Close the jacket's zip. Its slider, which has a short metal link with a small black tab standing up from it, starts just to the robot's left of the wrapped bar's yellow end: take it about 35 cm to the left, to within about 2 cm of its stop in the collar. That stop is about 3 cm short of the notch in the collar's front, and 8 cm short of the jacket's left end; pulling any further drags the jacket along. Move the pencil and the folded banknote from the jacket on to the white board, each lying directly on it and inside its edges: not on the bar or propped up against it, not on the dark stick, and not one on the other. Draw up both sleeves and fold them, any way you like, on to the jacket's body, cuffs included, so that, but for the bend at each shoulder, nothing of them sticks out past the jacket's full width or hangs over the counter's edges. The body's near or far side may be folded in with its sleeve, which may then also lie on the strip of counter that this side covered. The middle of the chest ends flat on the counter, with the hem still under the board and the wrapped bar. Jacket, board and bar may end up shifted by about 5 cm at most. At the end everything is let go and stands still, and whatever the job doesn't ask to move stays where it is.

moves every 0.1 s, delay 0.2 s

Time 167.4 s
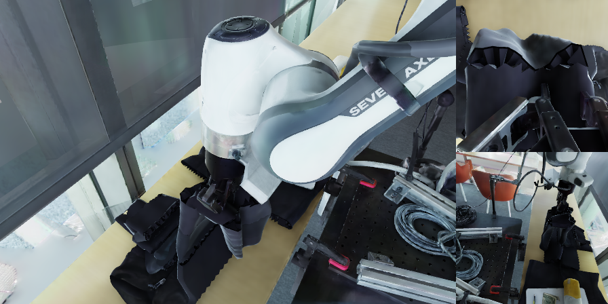C544 R502624340494600502444498417031e603495320

R511507499499501495490
R511507499499501495490
R511507499499501495490
R510507500499501495490
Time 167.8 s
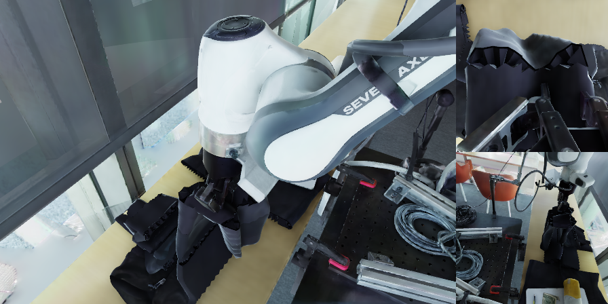C544 R501624341495600502444498417031e603495320

R508506501500501497490
R506504503
R504502503
R503501503
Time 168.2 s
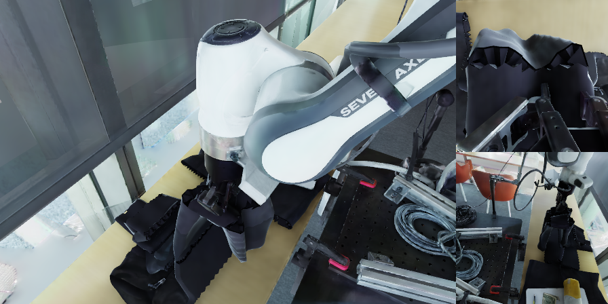C544 R503625340498600501444499417031e602495320

R503500503
R503500503
R502500503
R502500502
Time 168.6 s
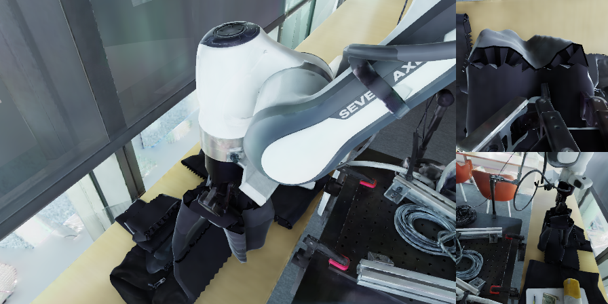C544 R503626340499600501444500417031e602496320

R502500501
R502500500
hold
R501500498
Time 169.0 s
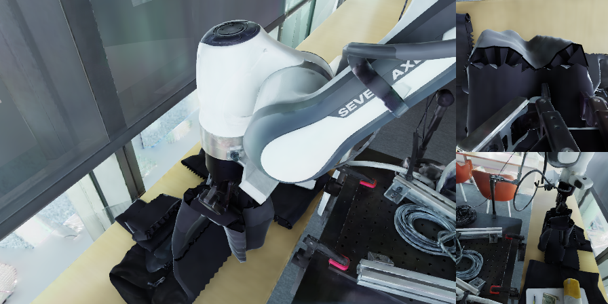C544 R504625341499600501443500418031e602496320

R501500498
hold
hold
hold
